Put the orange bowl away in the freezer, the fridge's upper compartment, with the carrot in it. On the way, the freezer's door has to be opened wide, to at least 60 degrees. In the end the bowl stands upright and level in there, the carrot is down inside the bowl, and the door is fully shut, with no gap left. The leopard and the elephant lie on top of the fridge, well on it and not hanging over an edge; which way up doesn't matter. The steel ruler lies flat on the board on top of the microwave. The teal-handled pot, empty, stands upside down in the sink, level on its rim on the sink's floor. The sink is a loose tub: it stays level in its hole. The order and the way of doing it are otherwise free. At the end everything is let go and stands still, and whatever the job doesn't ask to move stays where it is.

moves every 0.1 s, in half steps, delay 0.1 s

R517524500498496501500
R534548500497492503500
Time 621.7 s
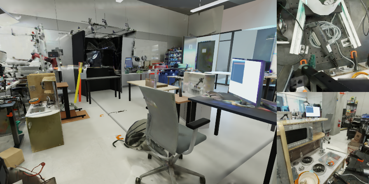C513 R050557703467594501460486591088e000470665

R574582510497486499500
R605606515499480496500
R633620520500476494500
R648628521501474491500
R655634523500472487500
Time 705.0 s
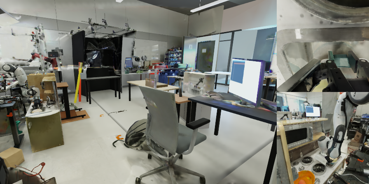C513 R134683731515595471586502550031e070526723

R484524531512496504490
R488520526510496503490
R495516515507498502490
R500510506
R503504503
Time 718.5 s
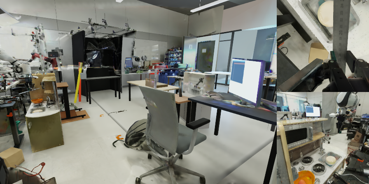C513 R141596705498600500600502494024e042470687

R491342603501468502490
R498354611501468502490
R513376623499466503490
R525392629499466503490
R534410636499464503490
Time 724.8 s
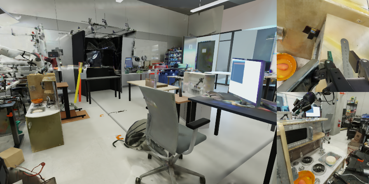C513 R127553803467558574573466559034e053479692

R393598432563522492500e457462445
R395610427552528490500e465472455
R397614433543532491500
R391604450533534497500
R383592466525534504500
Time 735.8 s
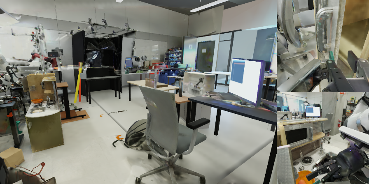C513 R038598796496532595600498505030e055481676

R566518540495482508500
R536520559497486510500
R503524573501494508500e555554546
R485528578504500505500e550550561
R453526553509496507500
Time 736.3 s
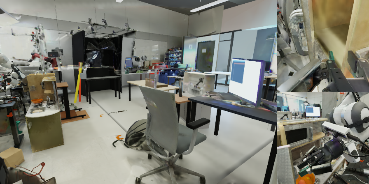C513 R049598804487536592599500514030e058483678

R430522525517490507500
R414518508522484507500
R404518499524480506500e549560501
R400518504524480506500e552566509
R397518514524480506500
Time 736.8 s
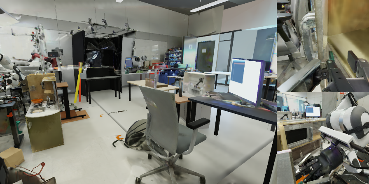C513 R036599808478530593597501523030e061487684

R401518527526480508500
R405518538527482509500
R414520550527484509500
R422522560525486510500e556602561
R433526573525488510500e551604571
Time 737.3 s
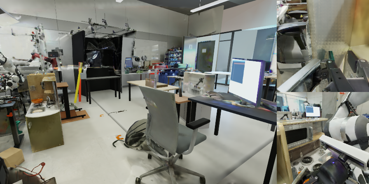C513 R020599813465518592594501535030e067494690

R441528579523490511500
R443532584523492511500
R443536584523494511500
R431530580528494513500
R422522577531492514500
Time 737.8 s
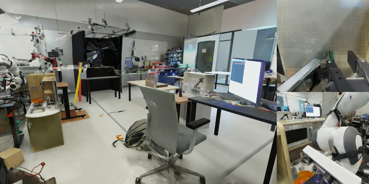C513 R010598827457506590590501543030e071505702

R415508554528490513500e516600567
R414498533523490511500e507574555
R439506514515494507500
R465514502510498503500
R487522498507500502500
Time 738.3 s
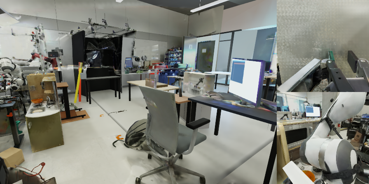C513 R000594836451492587587500549030e072514712

R494524496
R494524496
R494526494
R494526496
R495522498
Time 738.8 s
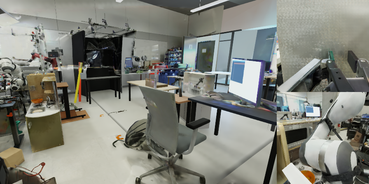C513 R000595836451490586587499550030e072515712

R496514501
R497506503
hold
R501496502
R500494500
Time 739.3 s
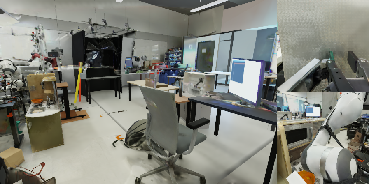C513 R000598836452488587588500548030e073520713

R499494498
R499496498
R499496498
R499496498
R499496498
R499496498
R499496496
R499498496
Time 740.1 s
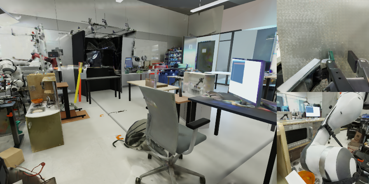C513 R000597836452489587587499549030e073519713

R499498496
R499500496
R499500496
hold
hold
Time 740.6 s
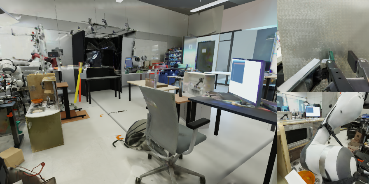C513 R000597836451489587587499549030e072518713

hold
hold
hold
R516492475493500498506
R528484449485498495506
R554488415475494490505
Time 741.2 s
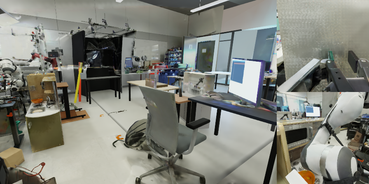C513 R000597835451490586587500549034e072516712

R573498391464490483500
R592506371457488481500e437330408
R598510360450488480500e409318414
R601510355448488480500
R600508353446490481500
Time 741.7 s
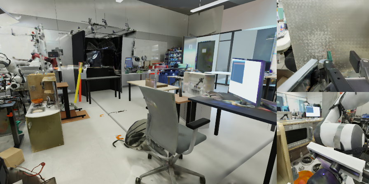C513 R011596817448509585585506552036e067497697

R608504357449490482500
R615504360452490483500e343360476
R634510388467490486500e403418484
R646514415483488489500
R656528450502482489500
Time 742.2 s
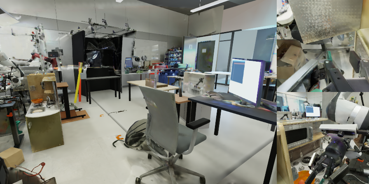C513 R034598793446536576583513553036e049475687

R665540481518476491500
R664566496527470486500
R656594503529468481500
R625632506523468475500e633648509
R598660505516470469500
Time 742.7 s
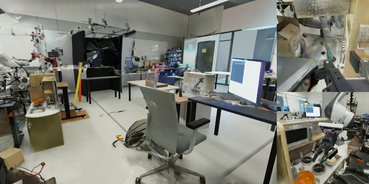C513 R063606784439542568575501567036e057482684

R572676506512472468500
R559686504509474465500
R553678504507476468500
R547666502509478471500
R530628500507484478500
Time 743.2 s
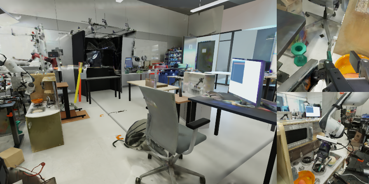C513 R075631781438552559562487577036e070499689

R514596497507490483500
R504566499506492487500
R502546499505494492500
R503538501504494492500
R503536501504496494500
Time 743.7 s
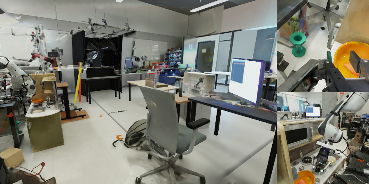C513 R077641780439556556558483580036e074507691

R503536501504496494500
R503536501504496494500
R501532502505496496500
R501526504
R501516504e505512509
